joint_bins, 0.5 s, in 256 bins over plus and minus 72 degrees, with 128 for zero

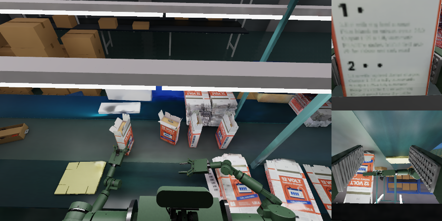R joints 130 -63 30 94 84 -44 -44, 408 -67 150, 12 85 -51, -99 14 0, 63. L joints -79 -82 105 -88 -20 -19 14, 633 404 169, 98 -17 7, -17 -98 0, 68. Camera -75 57 1292, 69 0 -72, 1 -100 1

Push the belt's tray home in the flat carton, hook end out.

128 128 128 128 128 128 128 194 127 129 130 133 126 121 128 170
